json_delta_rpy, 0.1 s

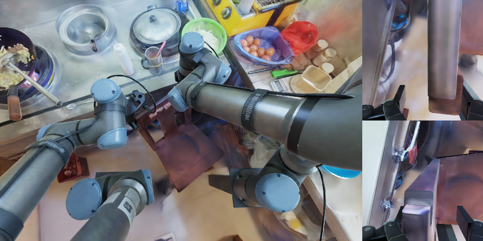R 456 -28 69, -3 4 -100, -79 -61 0, 65. L 301 221 69, 3 2 -100, -79 -61 -3, 65. Camera 68 12 765, 32 -2 -95, -3 -100 2

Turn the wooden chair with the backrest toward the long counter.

{"right": {"position": {"x": 0.7, "y": -1.8, "z": 0.1}, "rotation": {"roll": -0.2, "pitch": -0.1, "yaw": -0.7}, "grip": 0.73}, "left": {"position": {"x": 2.8, "y": -0.3, "z": 0.3}, "rotation": {"roll": -0.2, "pitch": 0.2, "yaw": -0.7}, "grip": 0.73}}
